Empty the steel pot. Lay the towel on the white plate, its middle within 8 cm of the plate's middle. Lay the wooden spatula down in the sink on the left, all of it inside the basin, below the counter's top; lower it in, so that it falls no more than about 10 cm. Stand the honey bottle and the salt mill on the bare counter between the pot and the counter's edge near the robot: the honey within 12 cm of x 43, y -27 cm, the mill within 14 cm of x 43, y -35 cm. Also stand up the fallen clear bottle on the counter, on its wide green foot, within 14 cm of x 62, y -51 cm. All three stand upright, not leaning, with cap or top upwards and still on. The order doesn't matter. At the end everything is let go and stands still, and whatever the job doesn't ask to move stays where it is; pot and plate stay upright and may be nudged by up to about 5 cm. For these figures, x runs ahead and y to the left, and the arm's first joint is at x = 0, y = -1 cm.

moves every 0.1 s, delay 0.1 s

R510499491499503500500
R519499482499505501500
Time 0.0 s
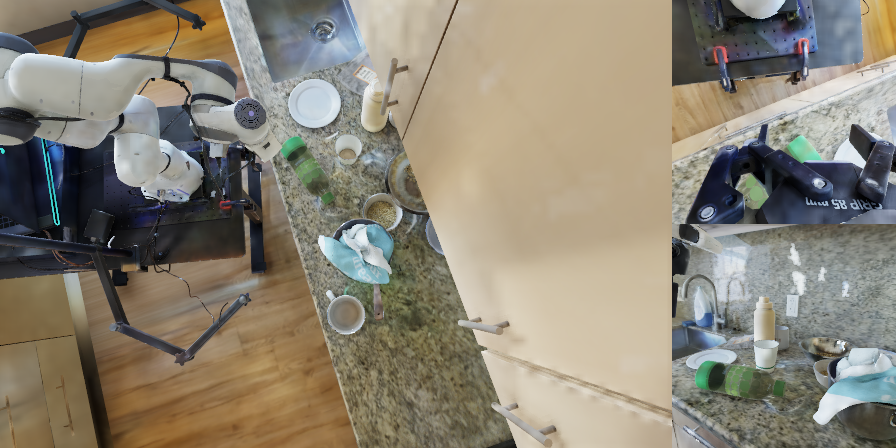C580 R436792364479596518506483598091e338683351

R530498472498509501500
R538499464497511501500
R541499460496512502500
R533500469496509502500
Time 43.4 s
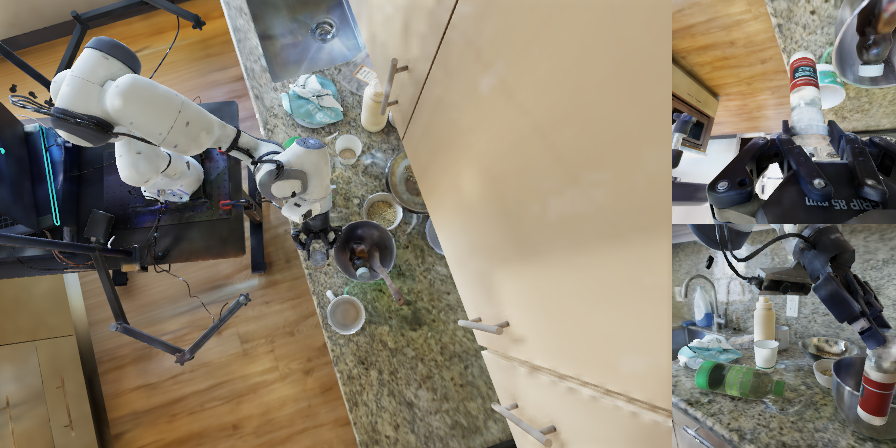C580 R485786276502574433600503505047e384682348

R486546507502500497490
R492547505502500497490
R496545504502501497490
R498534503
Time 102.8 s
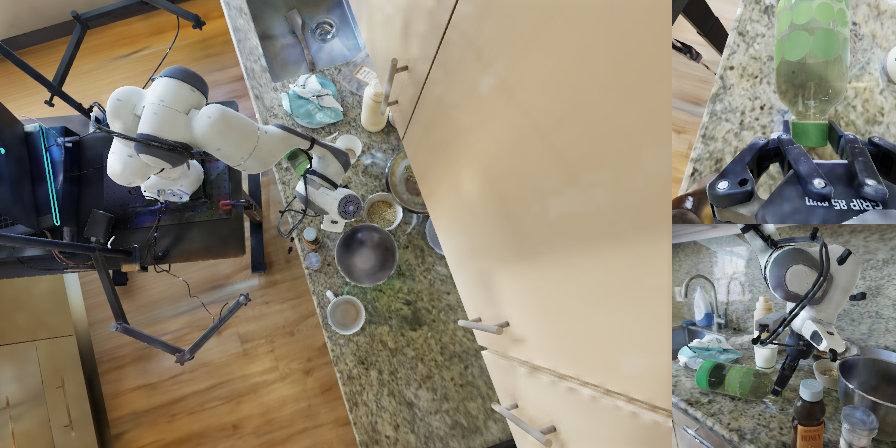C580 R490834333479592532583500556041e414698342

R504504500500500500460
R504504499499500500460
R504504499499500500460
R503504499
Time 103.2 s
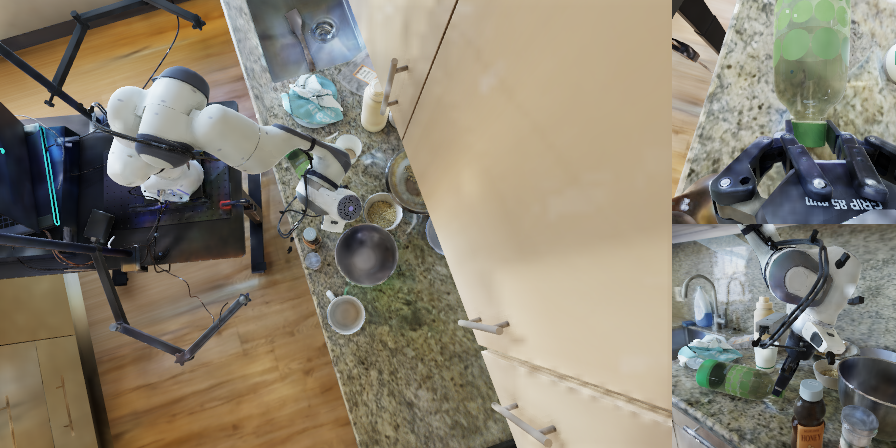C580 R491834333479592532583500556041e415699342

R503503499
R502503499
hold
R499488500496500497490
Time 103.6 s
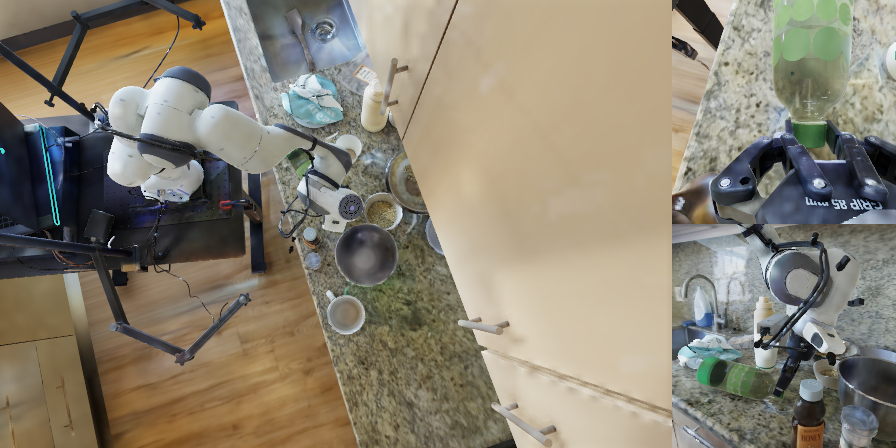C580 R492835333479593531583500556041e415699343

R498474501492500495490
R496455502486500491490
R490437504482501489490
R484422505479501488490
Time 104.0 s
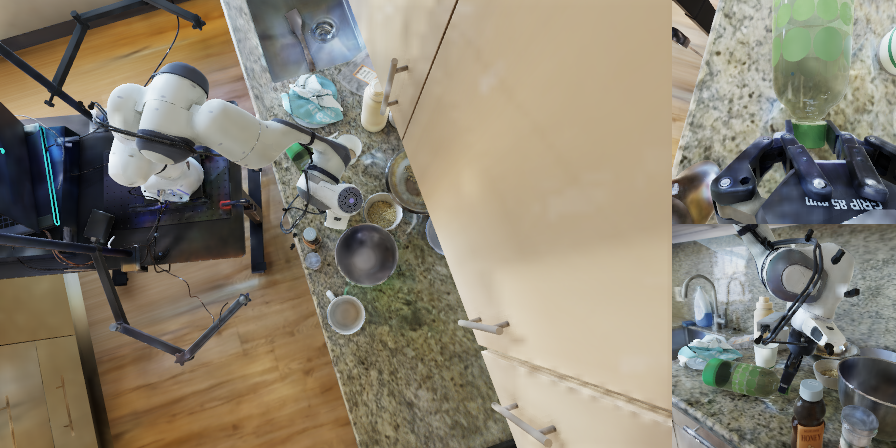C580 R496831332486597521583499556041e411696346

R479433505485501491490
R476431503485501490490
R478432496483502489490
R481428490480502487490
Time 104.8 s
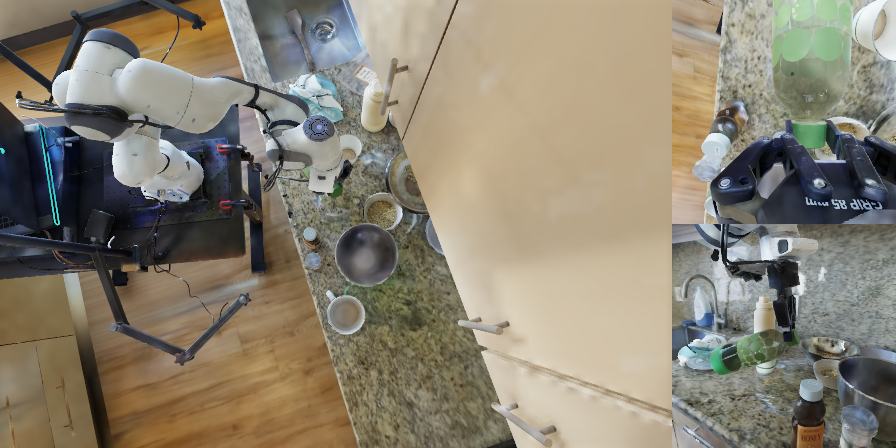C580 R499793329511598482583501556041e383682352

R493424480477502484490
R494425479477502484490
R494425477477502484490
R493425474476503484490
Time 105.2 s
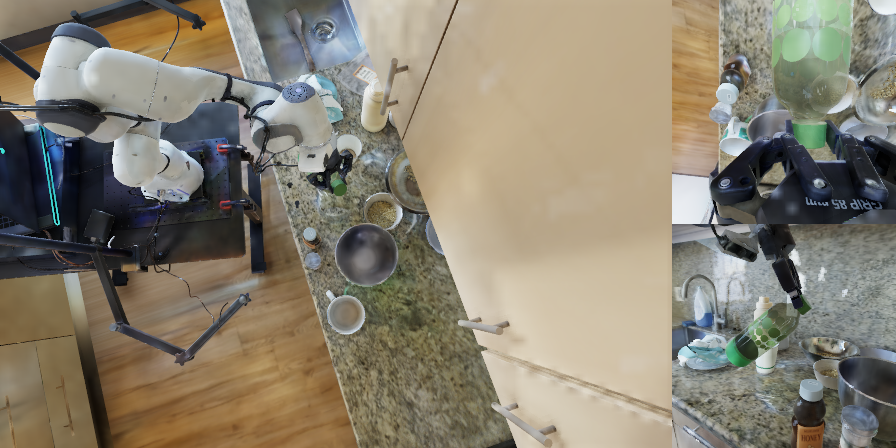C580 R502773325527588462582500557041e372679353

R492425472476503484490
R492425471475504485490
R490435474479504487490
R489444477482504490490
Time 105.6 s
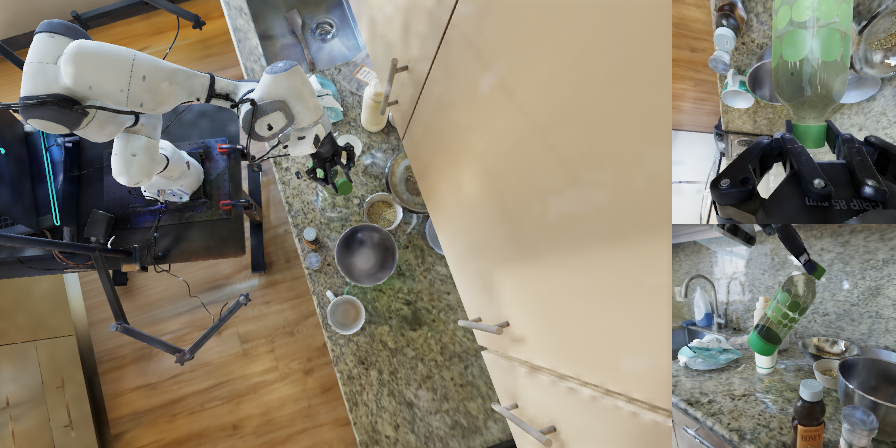C580 R505755320540574445582499557041e365679355

R487459481487504493490
R486471484490504496490
R485478486493504498490
R485481487494504498490
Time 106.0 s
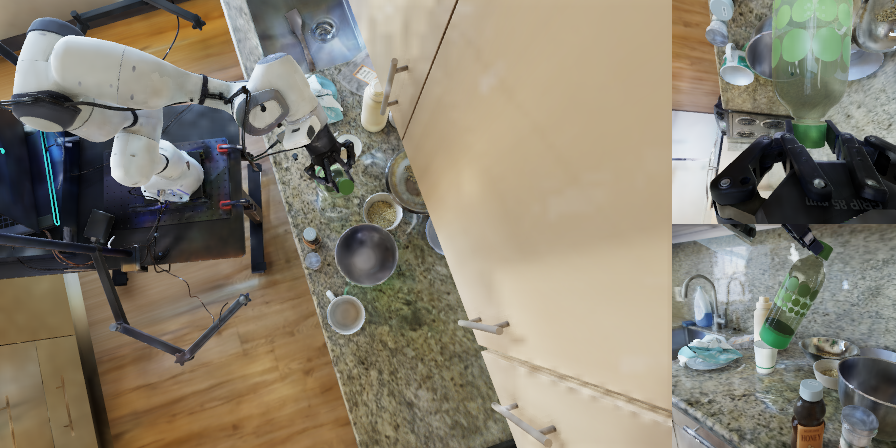C580 R506749318543568441582498557041e362679356

R485481487494504498490
R485481487494504498490
R486484490495504499490
R489489494497502499490
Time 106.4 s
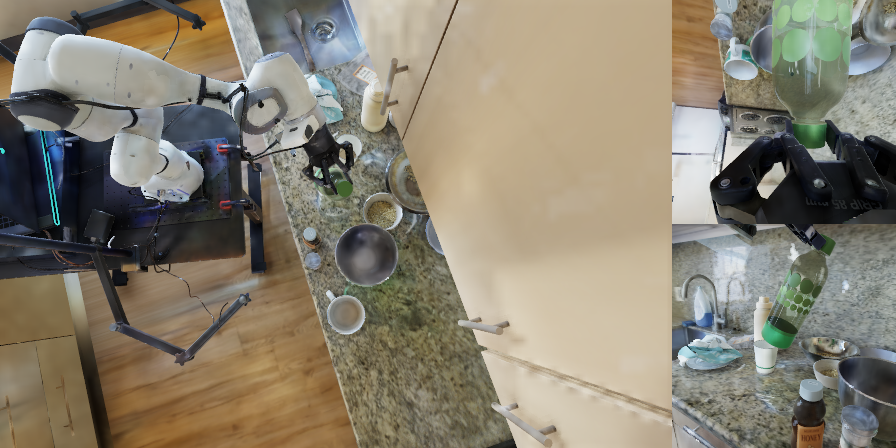C580 R504746316542565437583500555041e360679356

R493496498
R496501499
R499504500
R501503500
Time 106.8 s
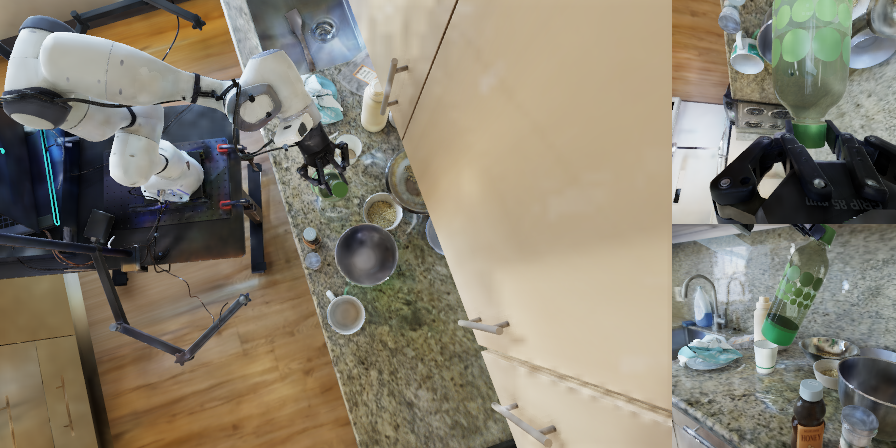C580 R502744315542564435584500554041e358679357

R503502500
R503501500
R503500500
R503500500
R503500500
R503500500
R503500500
R509499489497500498490
R515497478493500496490
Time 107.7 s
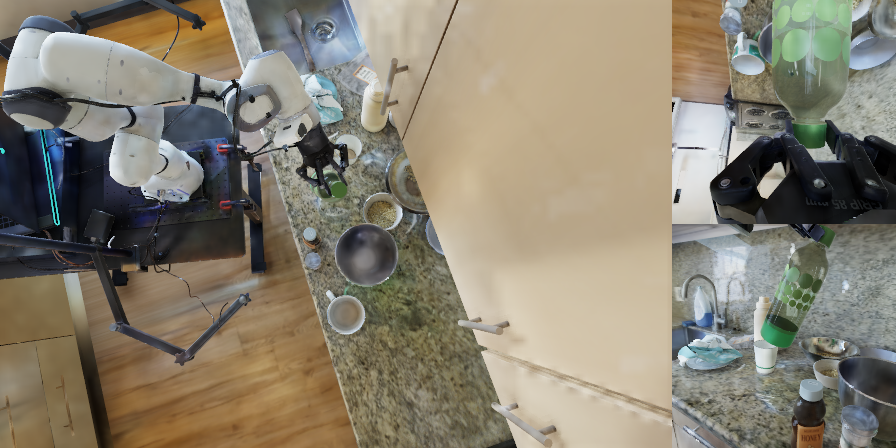C580 R501744314542564435584500554041e359679357

R522495467490500493490
R527496461489500492490
R530495458489500491490
R525497471492500494490
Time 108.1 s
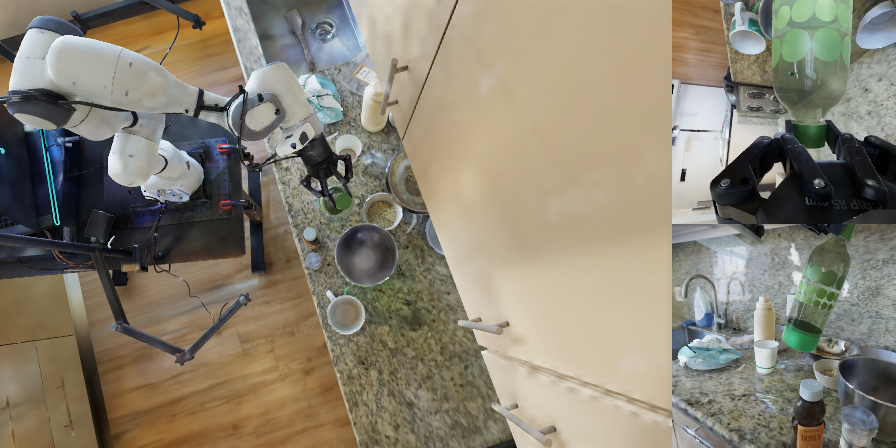C580 R506743303546552428584501554041e362679356

R526497471493500494490
R528495469492500494490
R530493463490500492490
R525495469493500494490
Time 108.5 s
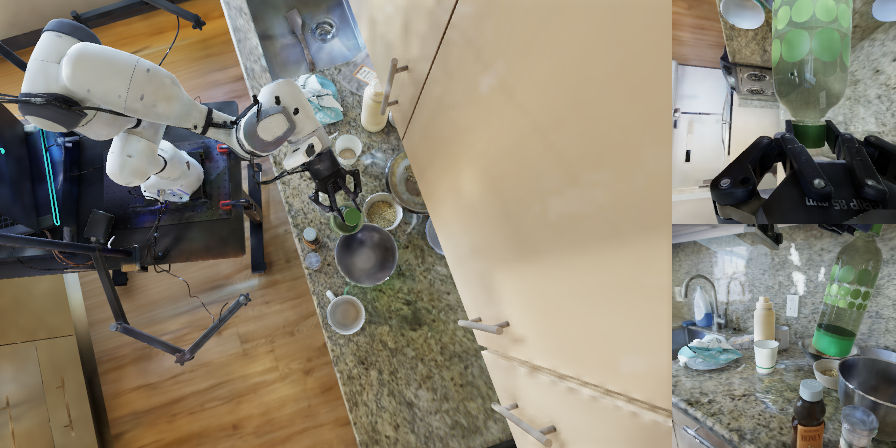C580 R511741294548541422585501553041e369679354

R527497467495499495490
R528497466495499496490
R531495461495499495490
R526497469496499496490
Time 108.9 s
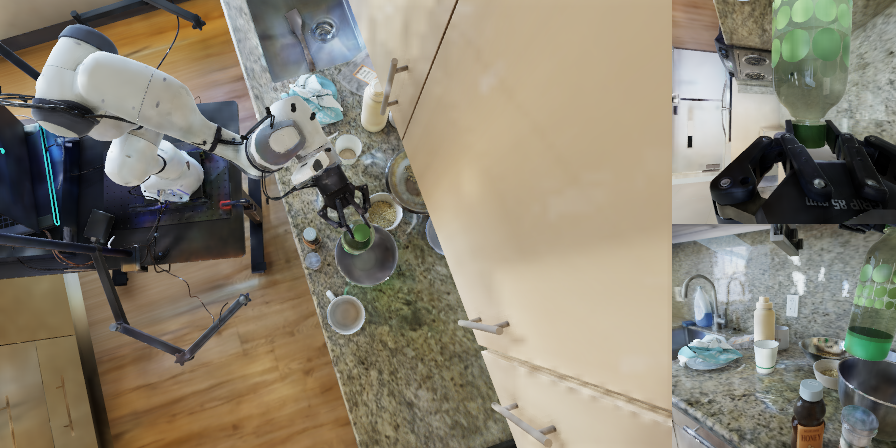C580 R517740284549534420585501553041e376680352

R528499468498499498490
R530499466499499498490
R533498461
R528498468
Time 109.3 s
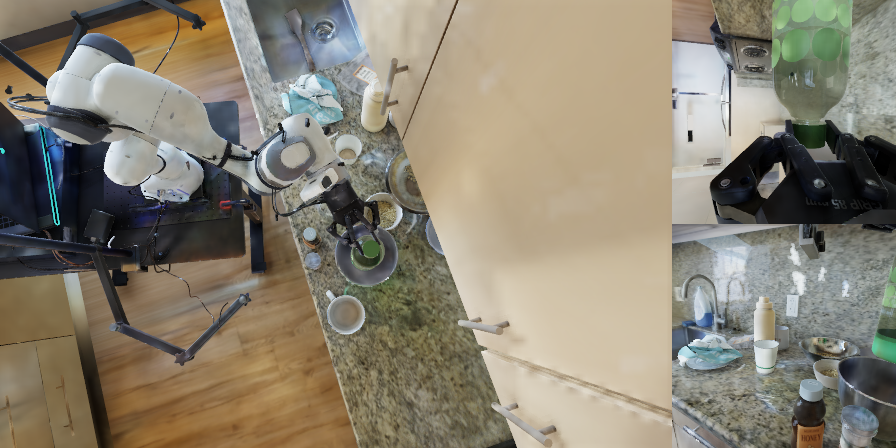C580 R523740274550531419585500552041e383682348

R529500467
R530500466
R533499462
R528499469
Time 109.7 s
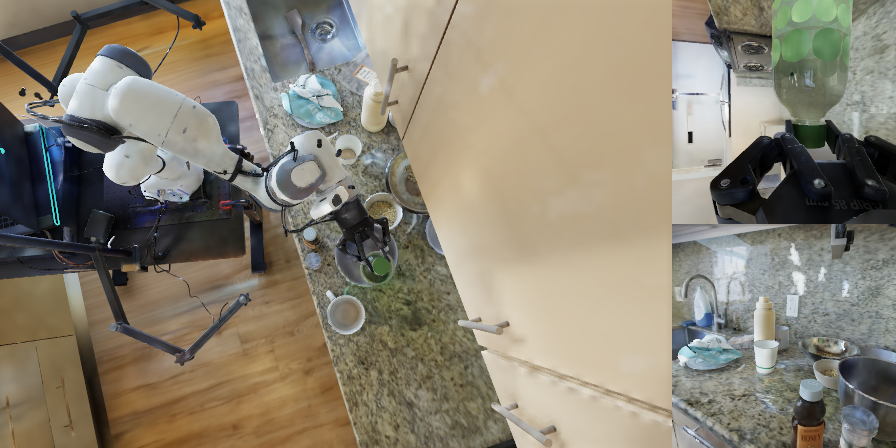C580 R528740263550531419586498552041e390684344

R530501467498498501490
R531502465498498501490
R534502461498498502490
R529502469498498502490
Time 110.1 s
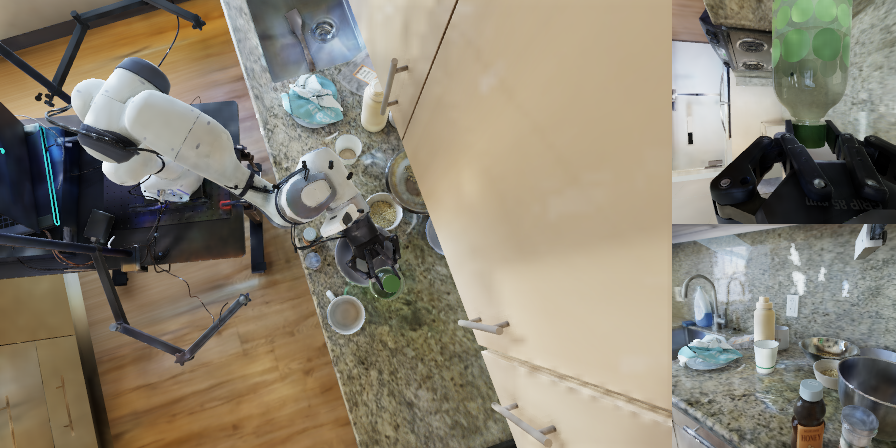C580 R534741253550530419586498551041e397688340

R529510470498498502490
R528519471
R530525469
R525520477
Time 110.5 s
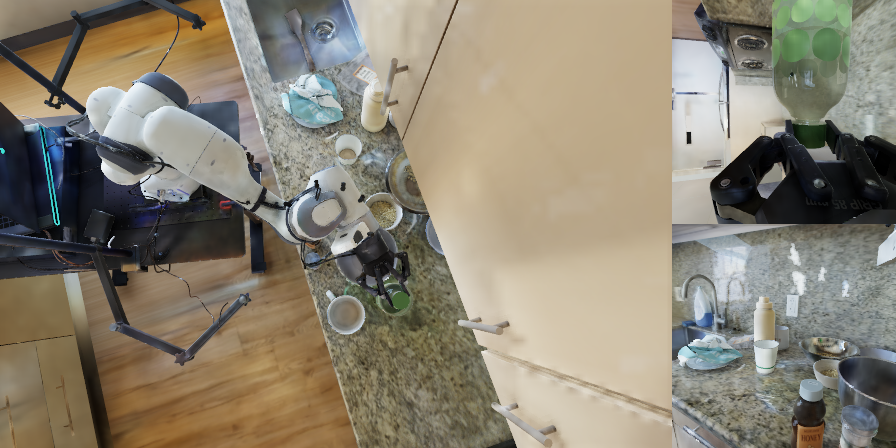C580 R539745244549531418586499551041e404693335

R522526483
R518532489
R516538492
R514530494
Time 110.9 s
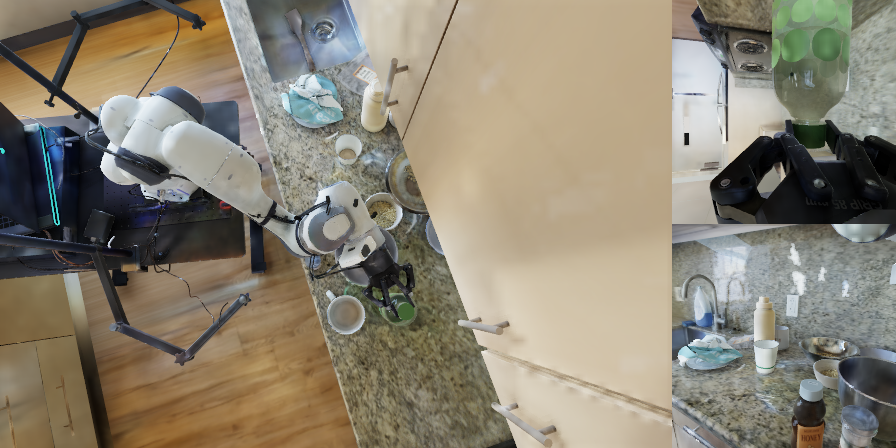C580 R542755239549531418586501552041e410698331

R512532497
R510534499
R509538501
R508531501
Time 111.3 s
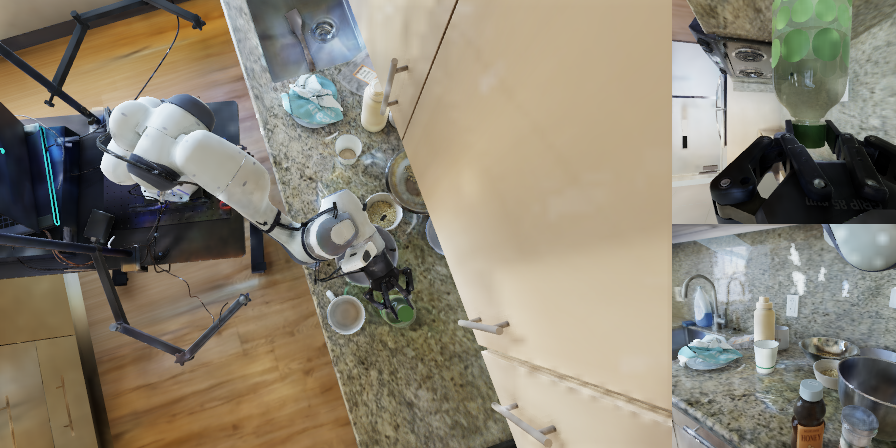C580 R544767238550531419585500552041e414702329

R507528501
R507523501
R507519501
R507516501
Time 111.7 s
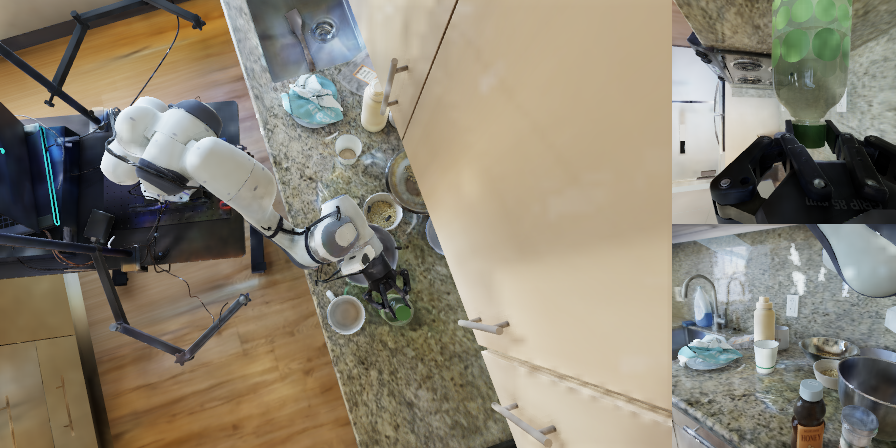C580 R544777238550532420585500553041e417705328

R507513501
R507510501497500499490
R507507501497500499490
R507503501497500499490
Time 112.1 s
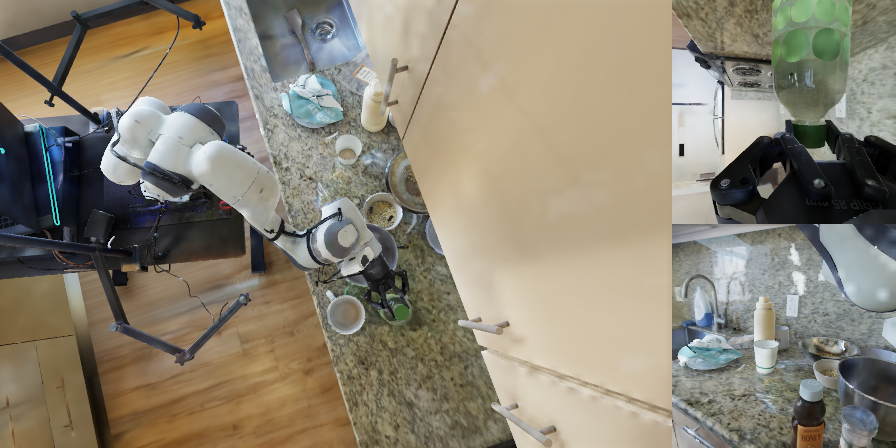C580 R544782238551533420584500554041e419707327

R506503500497501499490
R506503500497501499490
R506505501497501499490
R507503501497500499490
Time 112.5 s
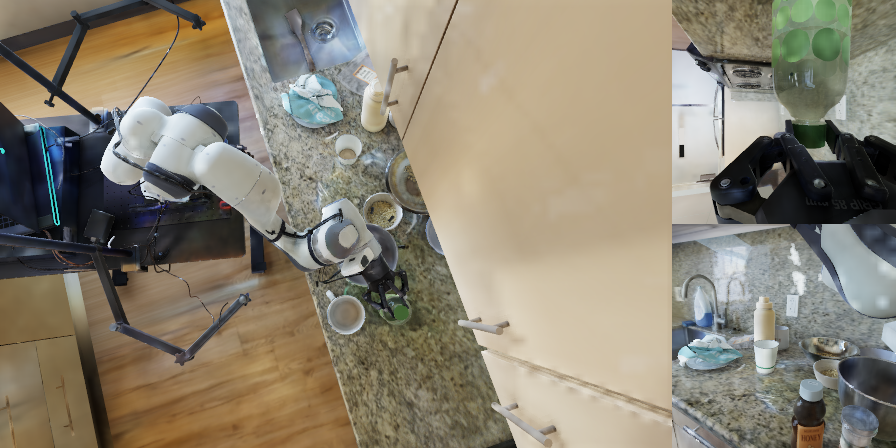C580 R544784238550533420585499553041e419708327

R507500501497500499540
R507498501497500499540
R506498501497500499540
R505499502497500499531
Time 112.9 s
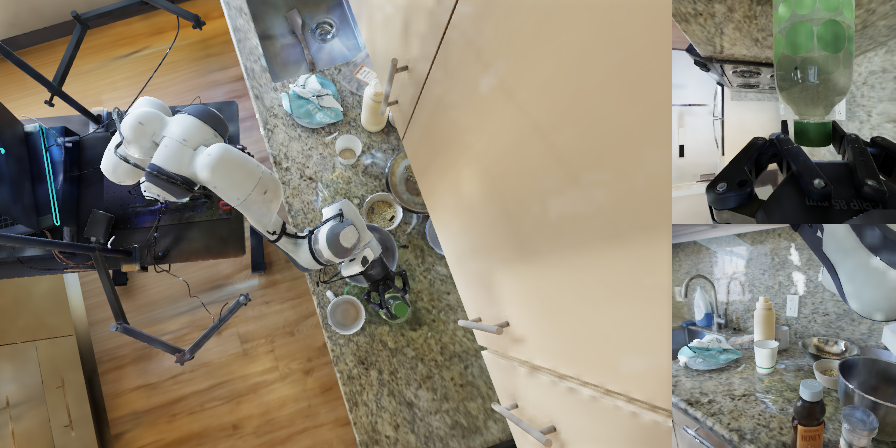C580 R544784238551532420584499554059e420709327

R504500502497501499521
R504502502498501500512
R503502502
R502502500
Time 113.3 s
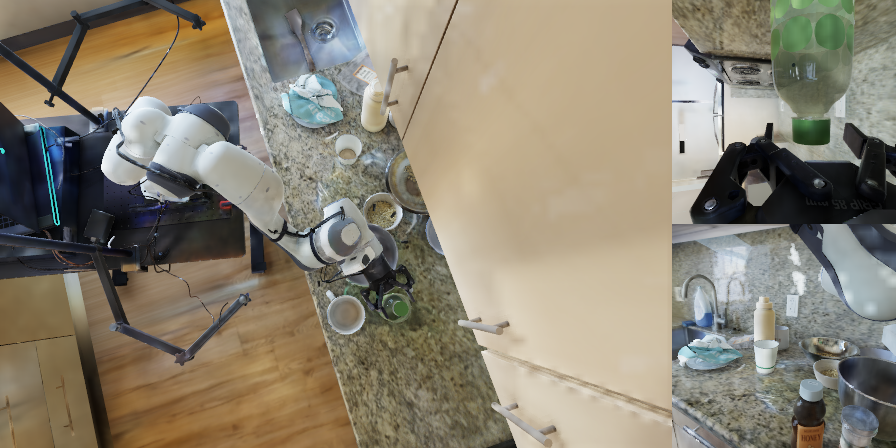C580 R545784239551530419585500553081e420709328

hold
R499500498
hold
hold
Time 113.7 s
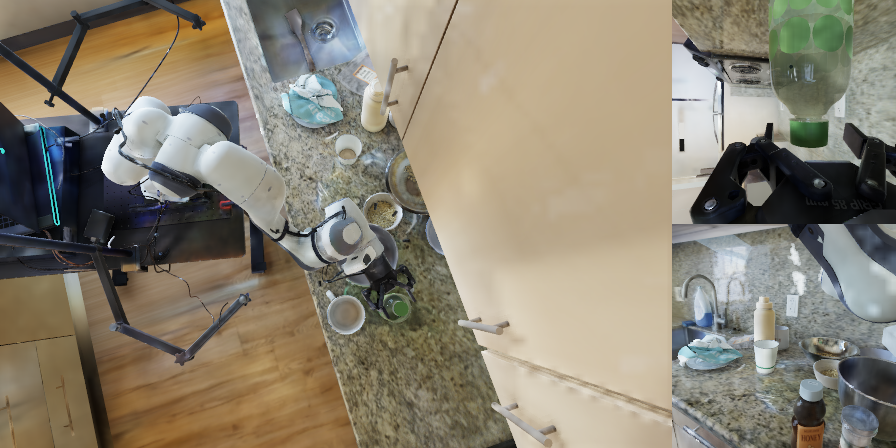C580 R546784238551530419585500553081e421710328

hold
hold
hold
hold
hold
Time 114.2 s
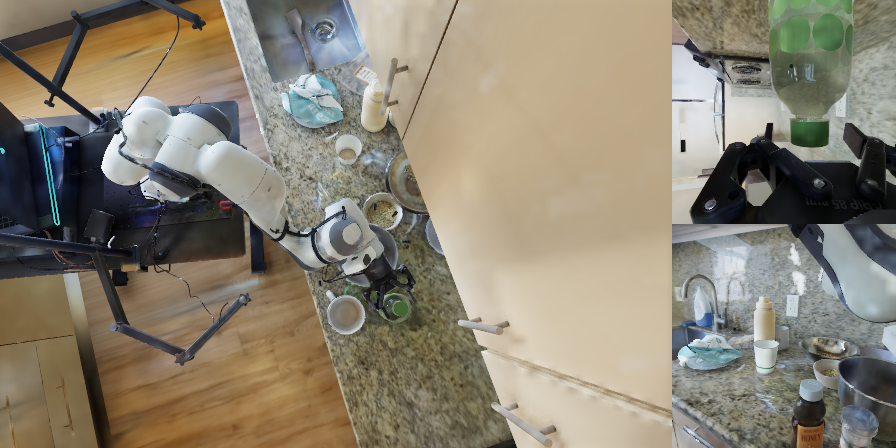C580 R545784238550530419585500553081e421709328

hold
R493494511
R487488520
R477475536
R467462548
R460449552
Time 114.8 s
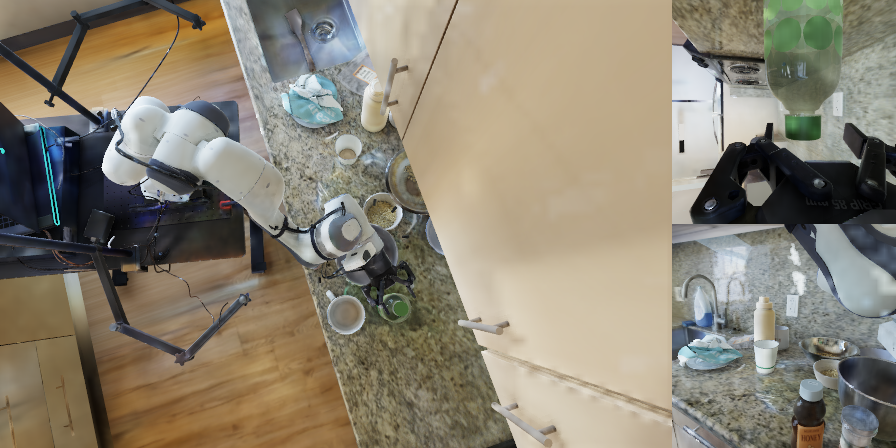C580 R545780244551530420584499554081e418705331

R456442552
R457450543
R461460534
R468478521
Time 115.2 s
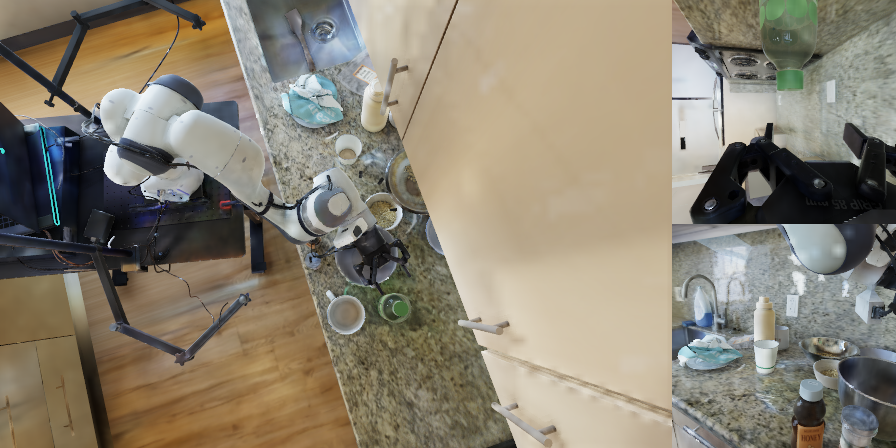C580 R538765257552530420584498554081e408695338

R476491512
R482499507
R487501505
R489500504
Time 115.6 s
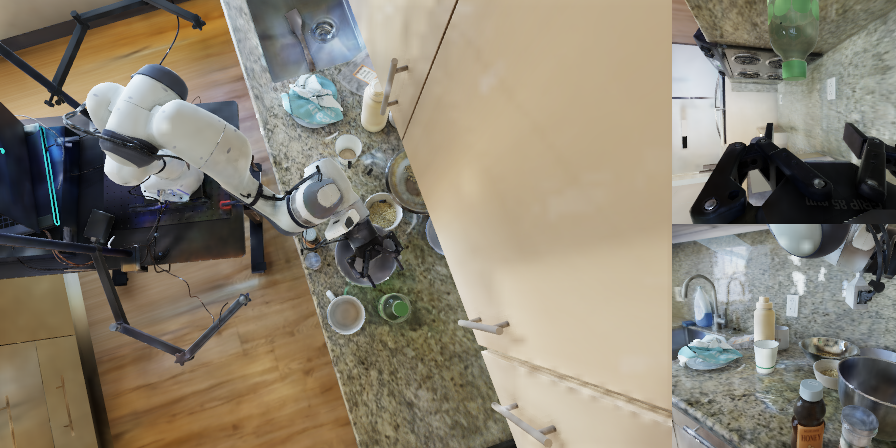C580 R534763259551530420585499553081e403691340

R492497504
R494495503
R496496502
R498498501
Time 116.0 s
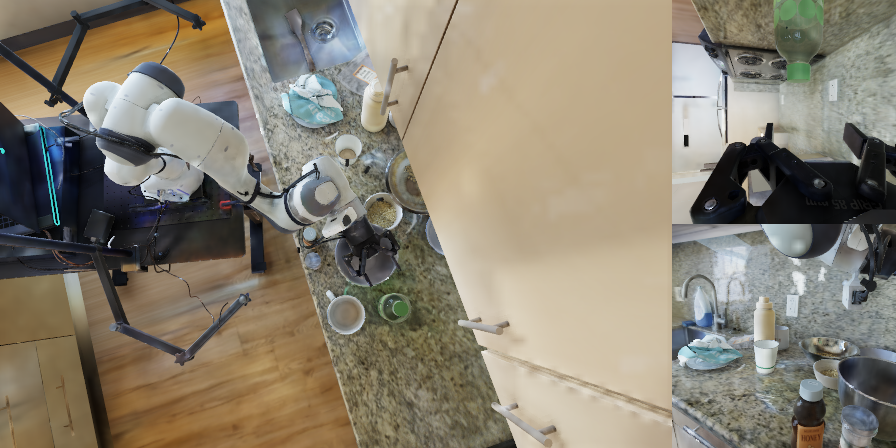C580 R532762260550530419585500553081e402690341

hold
hold
R502501499
R503501499
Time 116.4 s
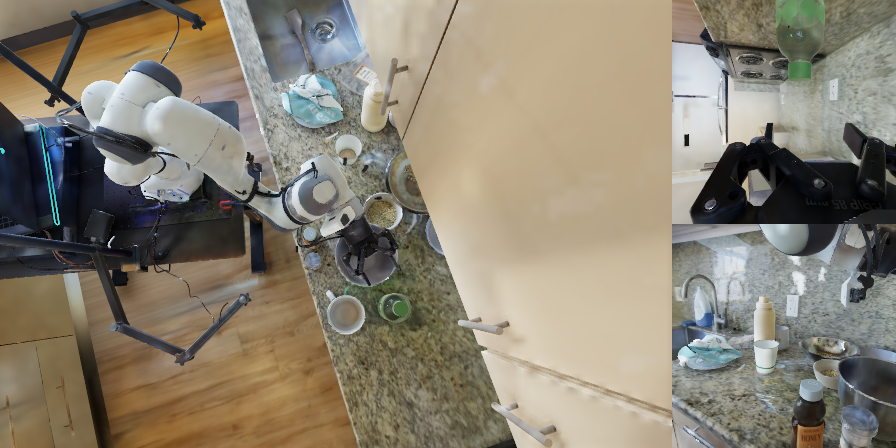C580 R531762260550531419585500553081e401690341

R503501499
R503501499
R503501499
R503501499
R503501499
R503501499
R503501499
R503501499
R503500499
R503500499
R502499499
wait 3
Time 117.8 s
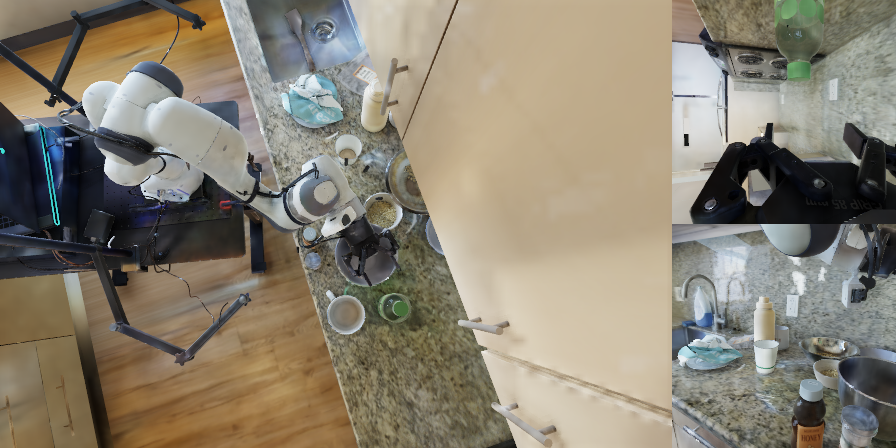C580 R532762260550530419585500553081e402690341

hold
hold
hold
hold
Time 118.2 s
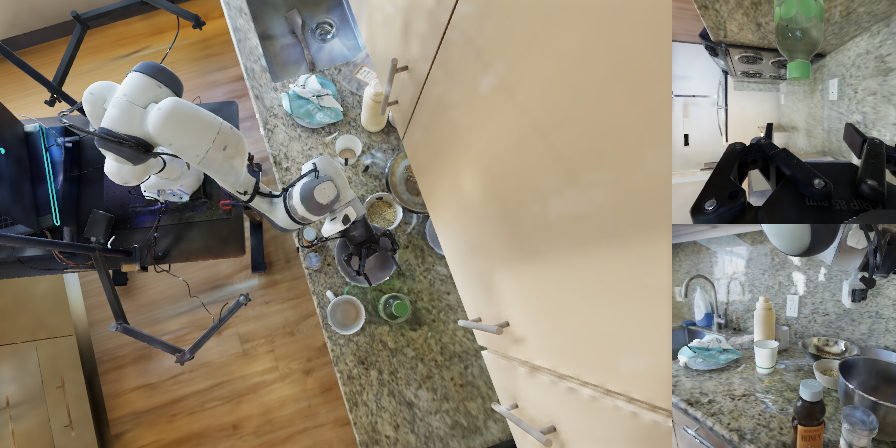C580 R532762260550530419585500553081e402690341

done
